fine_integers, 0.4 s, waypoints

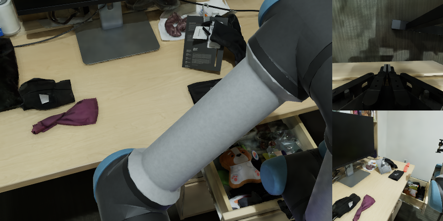R 131 -420 -128, 1 9 -100, 4 99 9, 1. Camera -194 32 851, 60 -19 -78, -30 -95 0
13140,-41995,-12824,678,31245,1444,111

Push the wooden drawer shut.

16126,-42121,-13069,730,30333,1996,0
